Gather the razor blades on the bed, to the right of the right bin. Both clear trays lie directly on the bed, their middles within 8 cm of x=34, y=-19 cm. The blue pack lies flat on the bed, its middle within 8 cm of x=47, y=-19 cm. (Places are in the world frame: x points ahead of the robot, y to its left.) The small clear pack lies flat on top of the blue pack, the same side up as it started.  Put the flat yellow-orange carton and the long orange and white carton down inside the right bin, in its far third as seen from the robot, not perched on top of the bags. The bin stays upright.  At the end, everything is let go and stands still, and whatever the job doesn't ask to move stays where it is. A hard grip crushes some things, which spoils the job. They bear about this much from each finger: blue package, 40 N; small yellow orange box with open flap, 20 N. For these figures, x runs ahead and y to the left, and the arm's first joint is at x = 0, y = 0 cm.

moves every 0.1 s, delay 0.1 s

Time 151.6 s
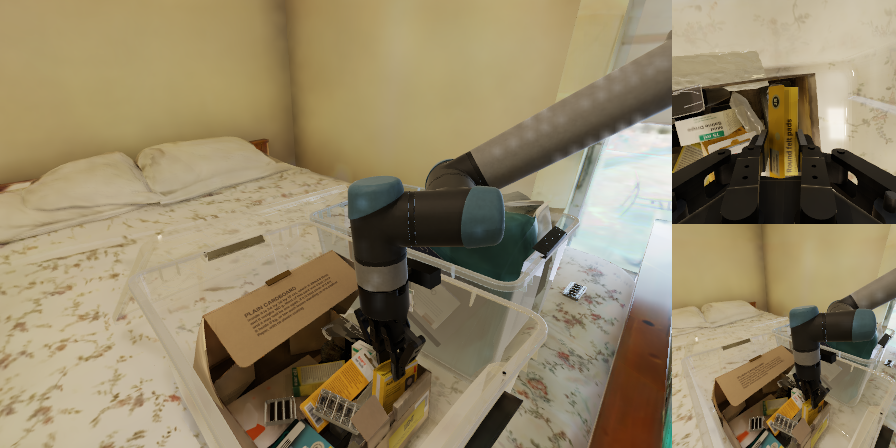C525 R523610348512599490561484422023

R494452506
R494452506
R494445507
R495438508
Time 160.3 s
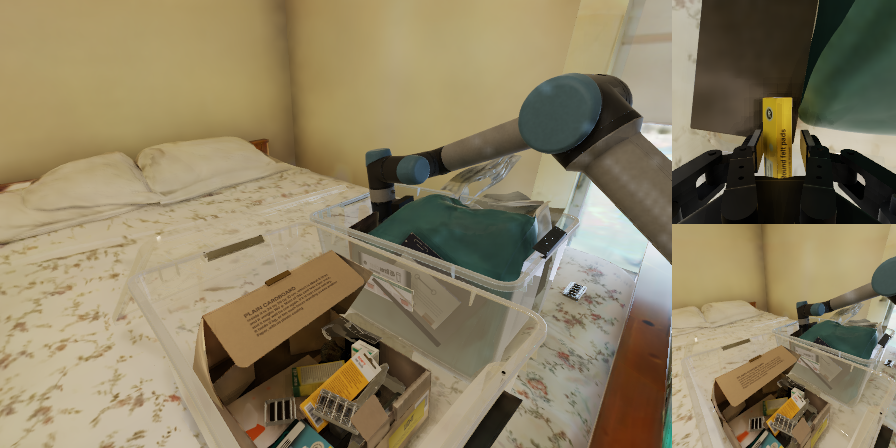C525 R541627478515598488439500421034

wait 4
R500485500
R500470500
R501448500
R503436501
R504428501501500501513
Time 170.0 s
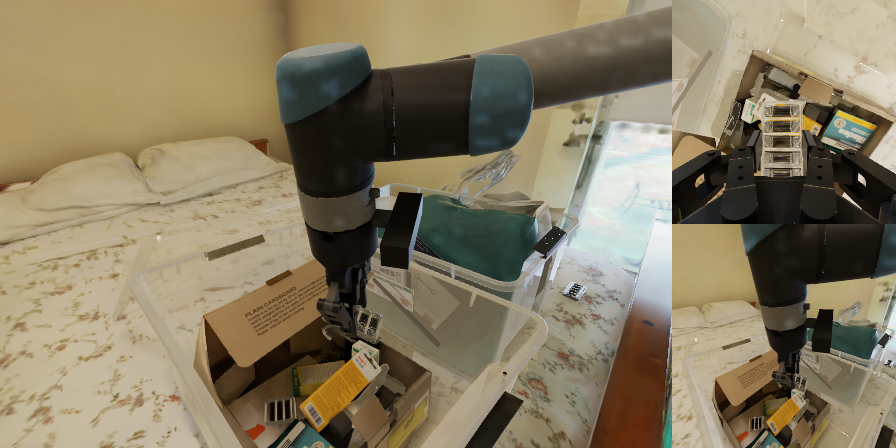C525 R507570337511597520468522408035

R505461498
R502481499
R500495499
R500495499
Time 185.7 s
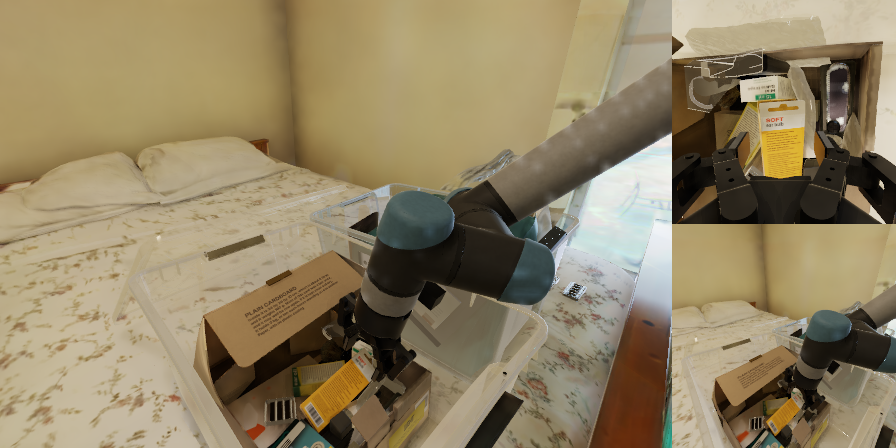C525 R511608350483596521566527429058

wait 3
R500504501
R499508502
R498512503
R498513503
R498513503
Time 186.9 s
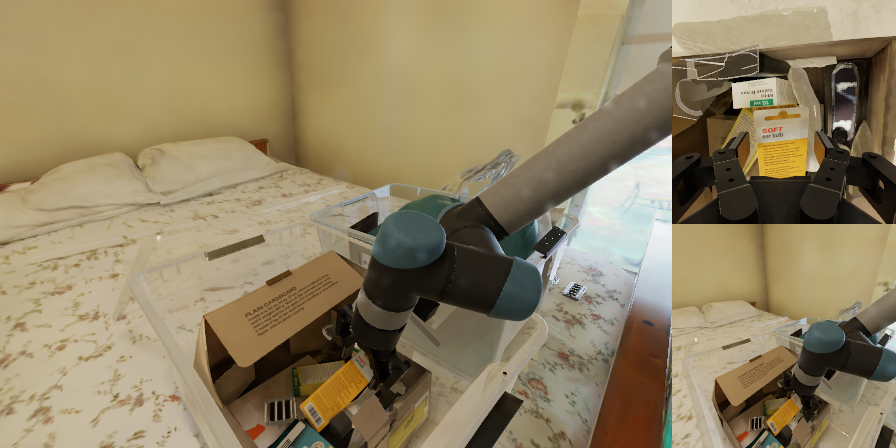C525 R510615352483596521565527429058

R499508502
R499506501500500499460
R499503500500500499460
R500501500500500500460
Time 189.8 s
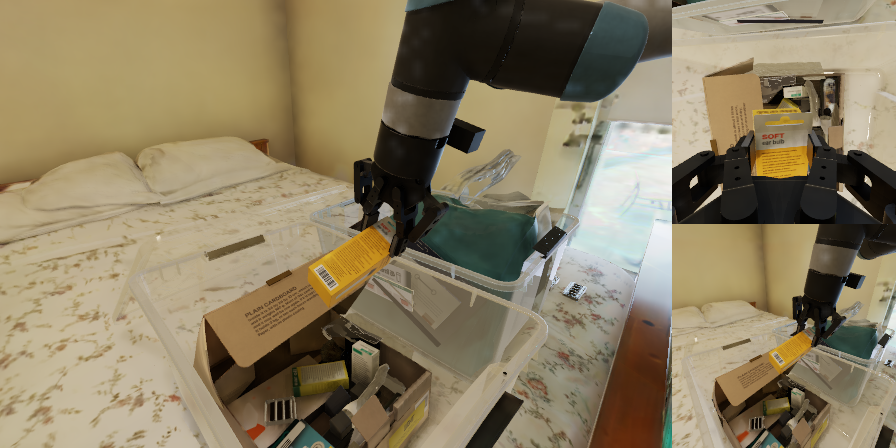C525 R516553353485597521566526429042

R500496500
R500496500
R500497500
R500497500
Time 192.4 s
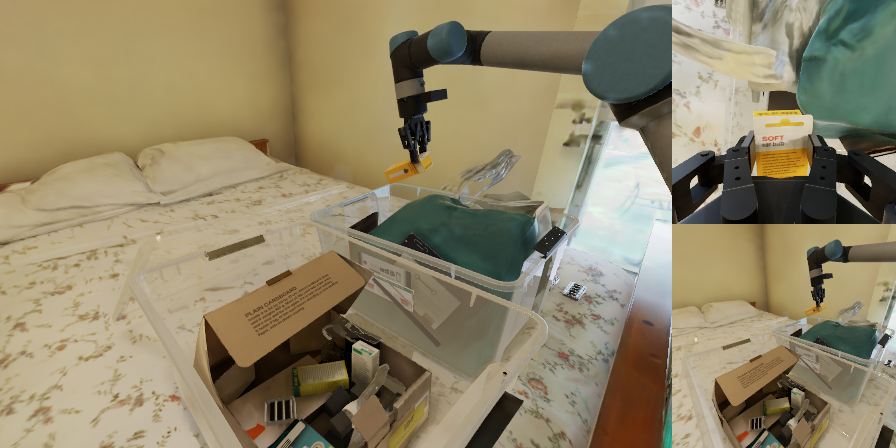C525 R557554476520597486435503424042

R499503500
R499504500
R500504499
R500503499
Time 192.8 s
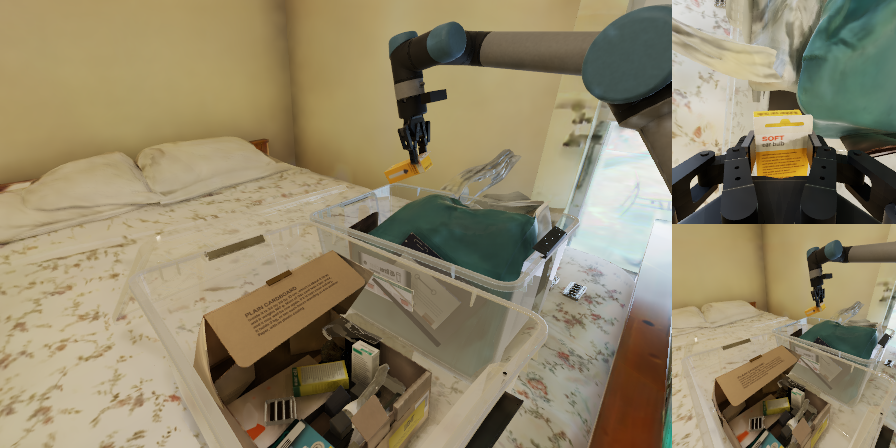C525 R557554476520597486435503424042

R500502500
hold
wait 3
R499542507498500497490
R500633515494499489490
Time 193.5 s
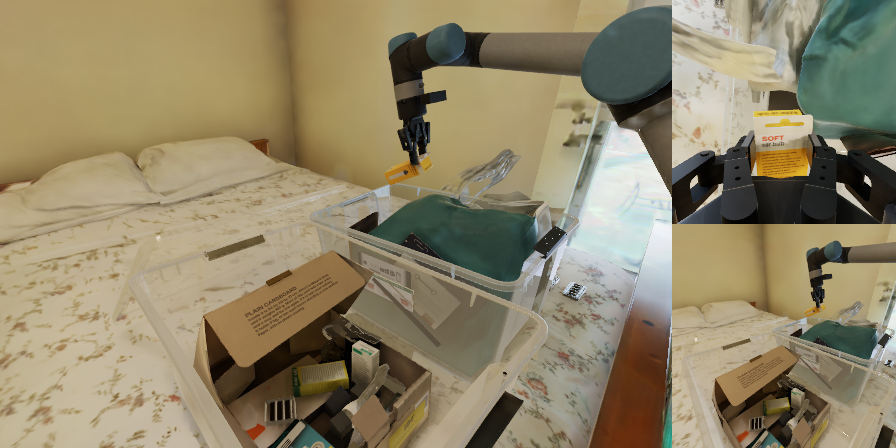C525 R557556476521597486435503424042

R501622512494499490490
R511657501493498486490
R515629492494498488490
R514608492495498490490
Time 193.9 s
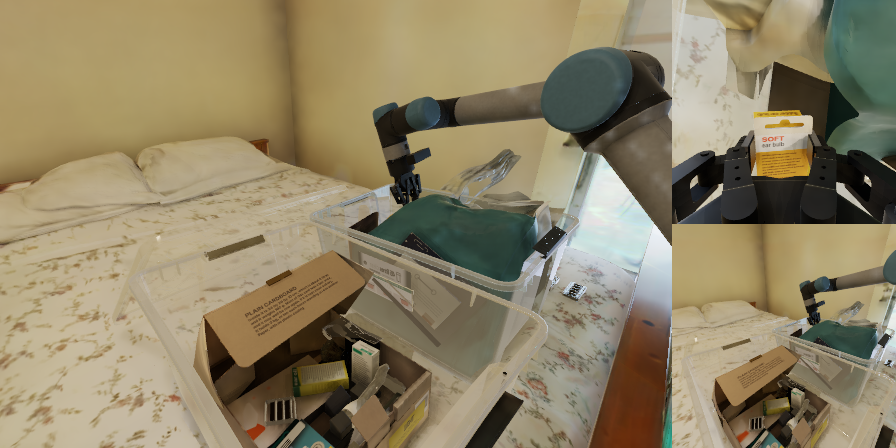C525 R558594479531593481436506423042

R505528497
hold
hold
hold
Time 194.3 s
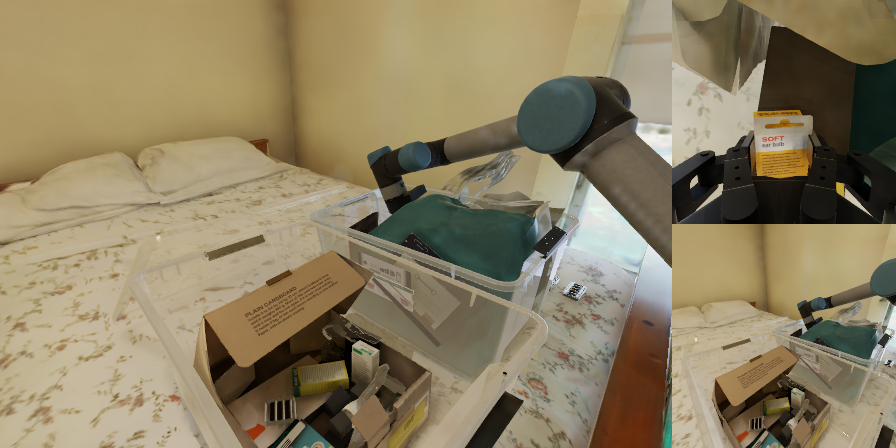C525 R561621477540589477438508422042

R500500500
R500501500
R500502500
R500502500
R500502500
R500503500
R500504500
R500504500
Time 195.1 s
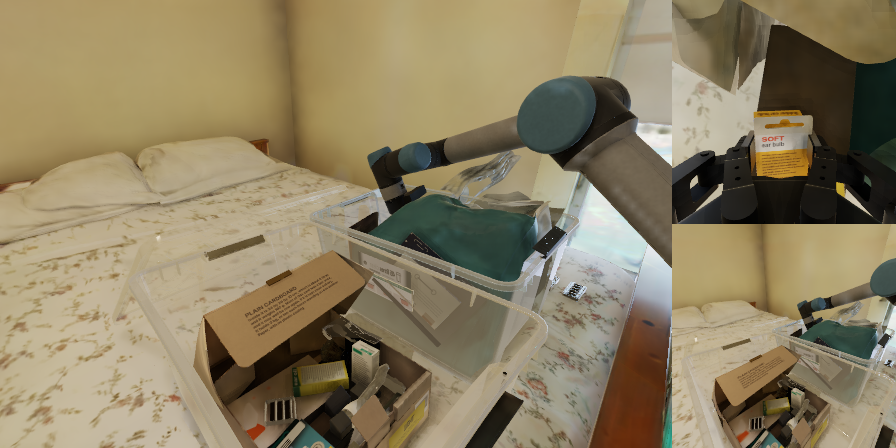C525 R561622477540589477438508422042

R500505500
R500505500
R500506500
R500505500
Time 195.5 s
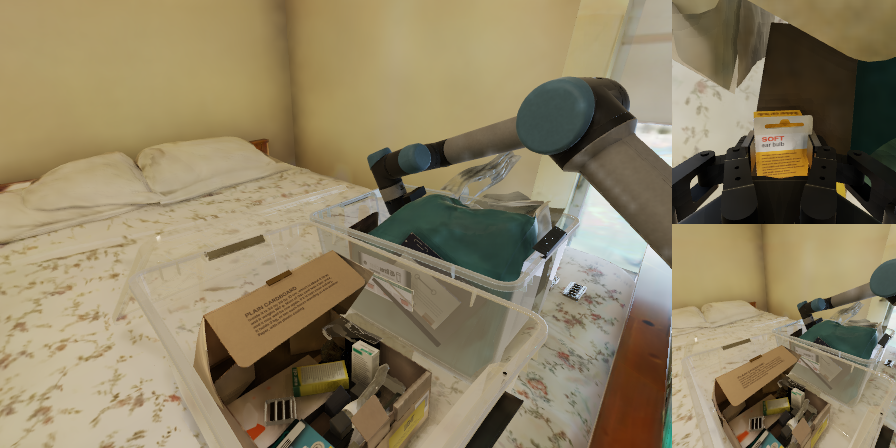C525 R561622477540589477438508422042

R501505500
R501506499
R501506499
R500500500
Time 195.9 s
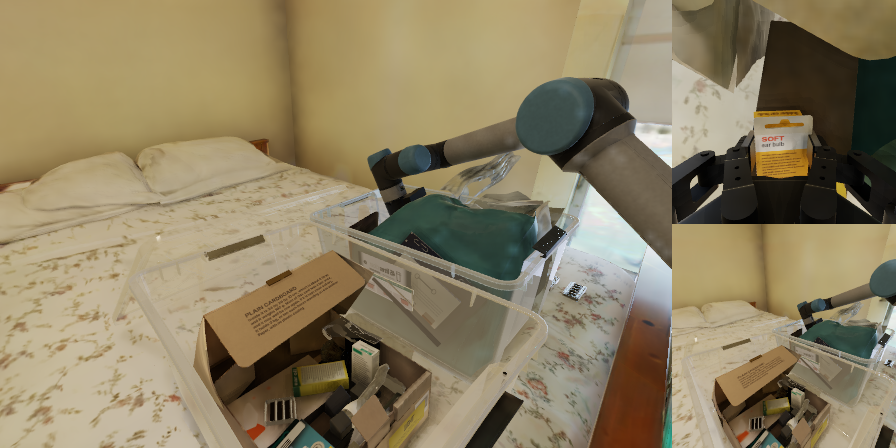C525 R561623478539589478438508422042

hold
hold
R500502500
R500502500500500500514
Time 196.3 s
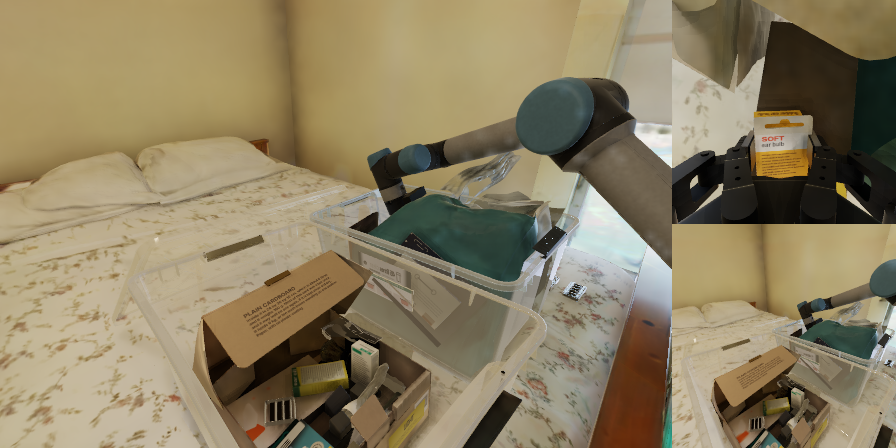C525 R561623478540589478438508422042

R500502500500500500510
R500501500500500500510
R500501500500500500506
hold
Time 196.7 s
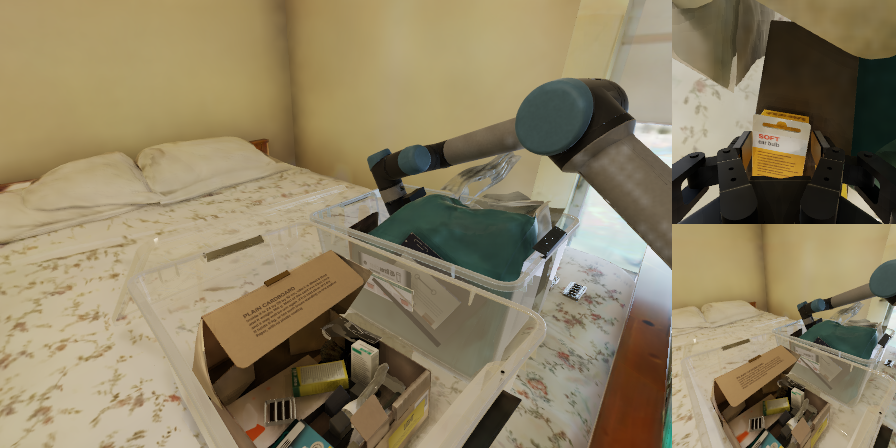C525 R561623478540589477438508422052

hold
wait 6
R500485500
R500470500
R498449500502500503500
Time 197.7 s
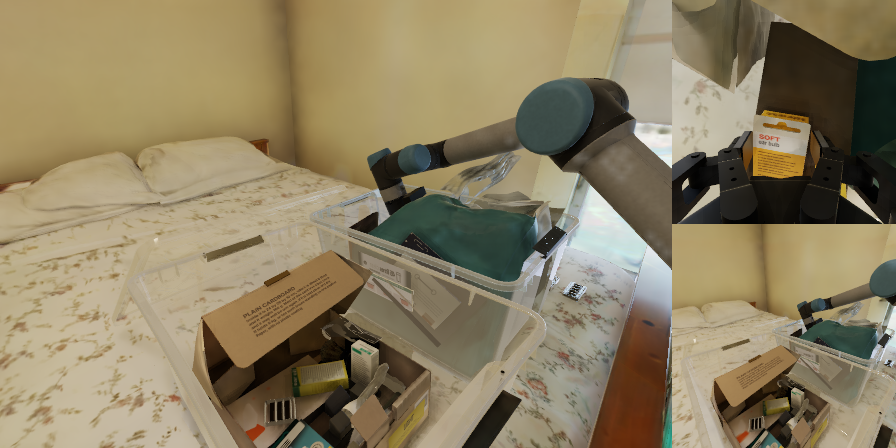C525 R561621477540589477438508422052

R496439500503501505500
R494432500504501507500
R494432500504501507500
R494431500504501507500
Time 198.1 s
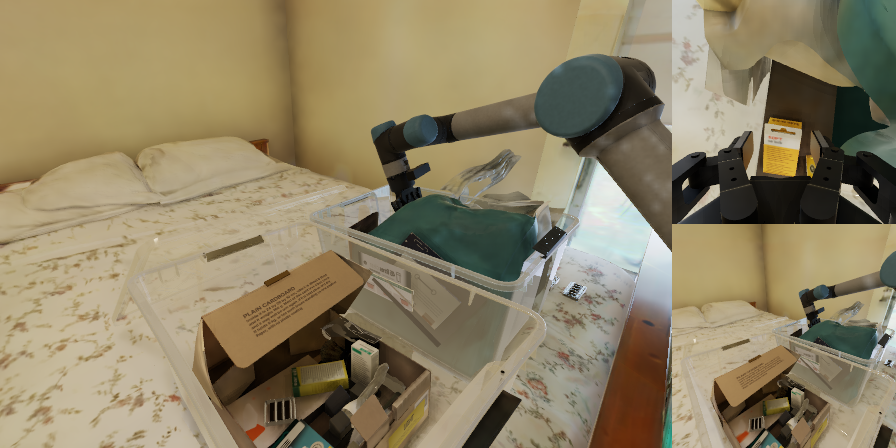C525 R560601477535592479437506423052

R495430500504501507500
R495431500504501507533
R495431500504501507533
R495430500504501507533
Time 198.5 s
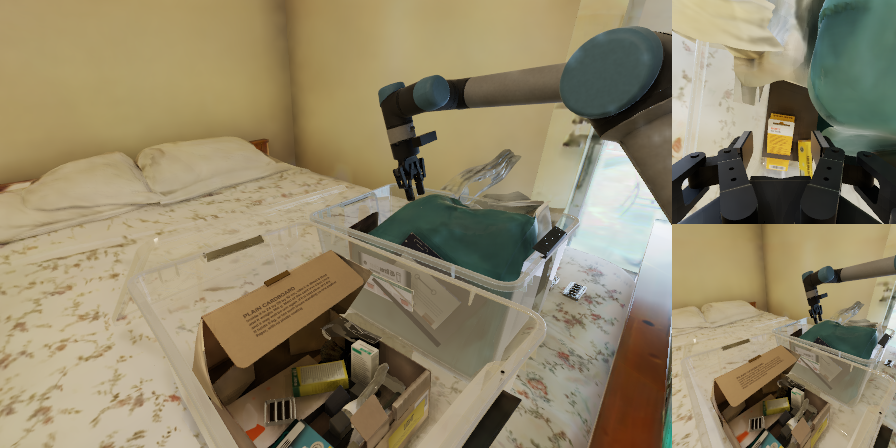C525 R558579477527595483436504424058

R495430500504501507520
R497453500503500504507
R499477500
R501494500
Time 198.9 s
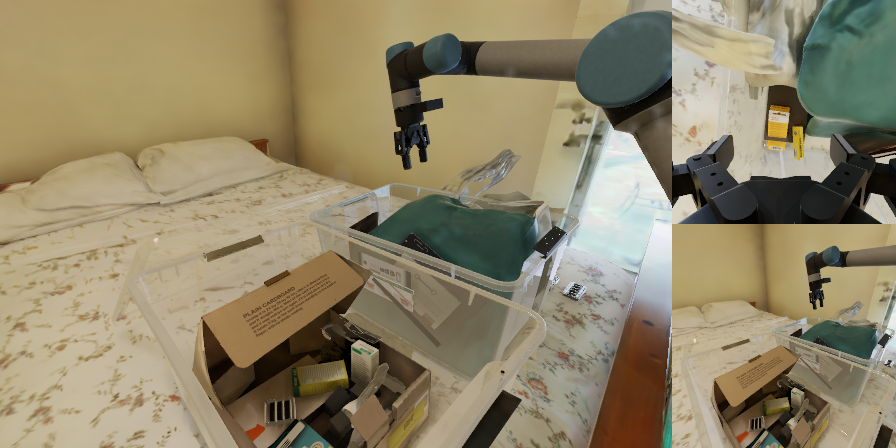C525 R556560477521597486435503424085

R500495500
R500495500
R500495499
R501496499
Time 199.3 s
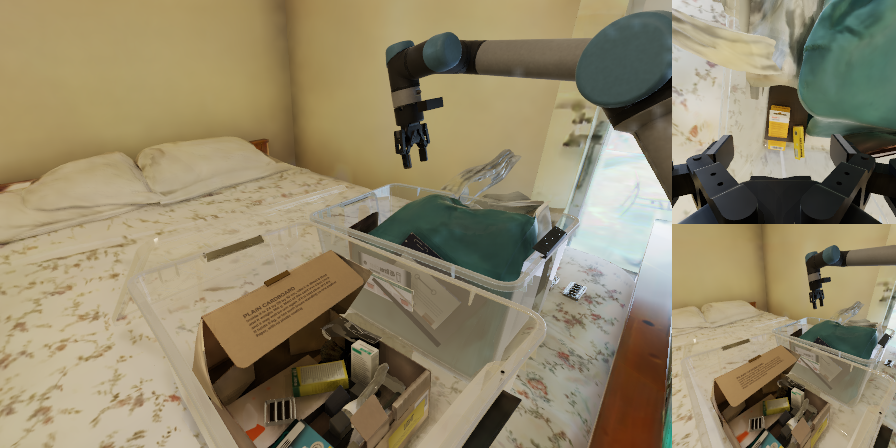C525 R556559477521597486435503424085

R500497500
hold
hold
hold
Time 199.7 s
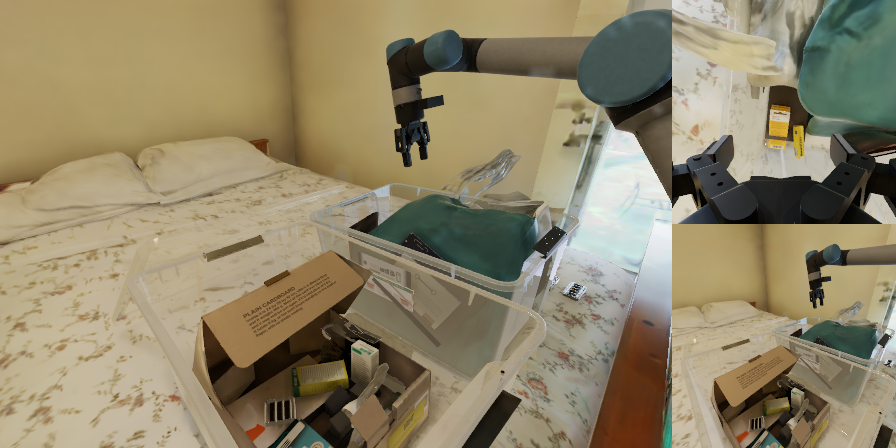C525 R556558477520597487435503424085

hold
R494501494500498500500
R476501477500492501500
R451502452501483502500
R428501425502473503500
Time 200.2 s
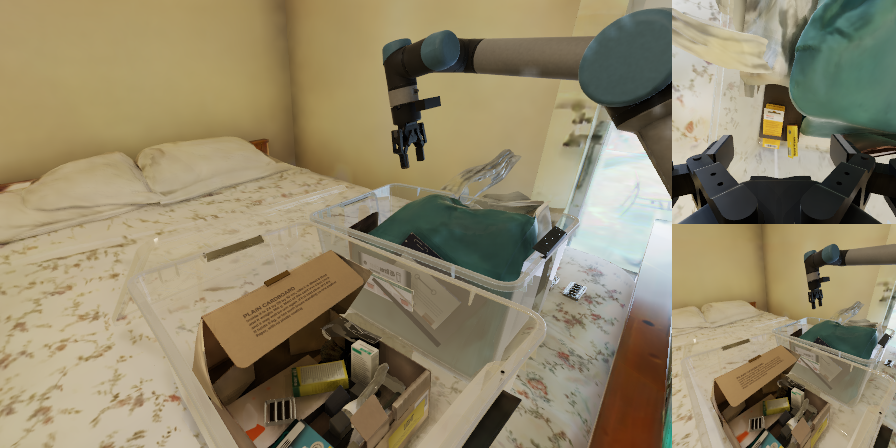C525 R551558472521597488440503420085

R414502399503466504500
R409501374503460504500
R442500413502474503500
R447500401502471503500
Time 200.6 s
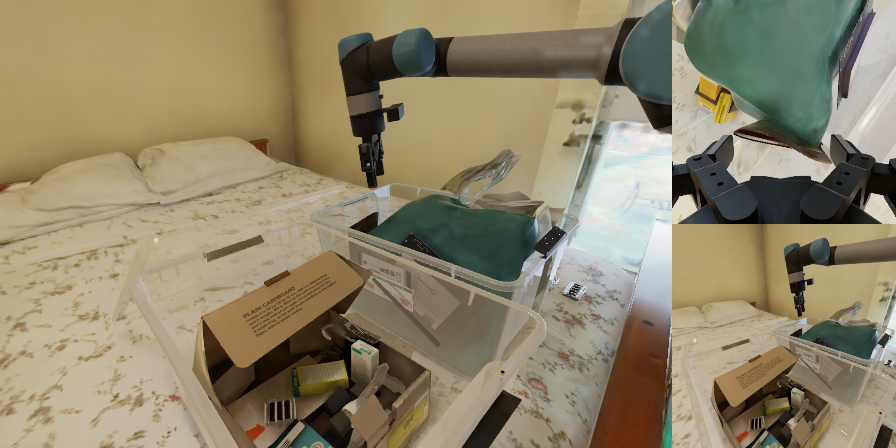C525 R521560435519598499477503403085

R446501377502466504500
R454500391502470503500
R465499389501471503500
R472500374502467503500
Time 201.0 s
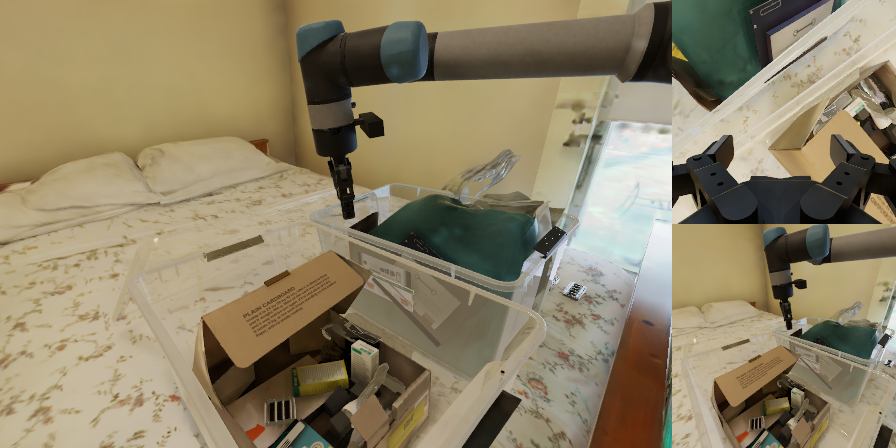C525 R505560397514599507513505401085

R476500388501471503500
R488499397501473503500
R495499395501473503500
R499500370502467504500
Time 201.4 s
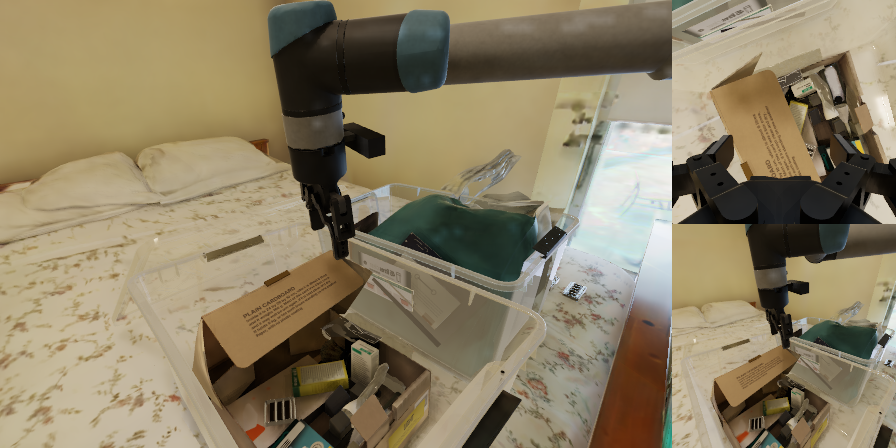C525 R497561357507599512548507412085

R504499402501476503500
R505499440501485502500
R503498474500493501500
R501499494
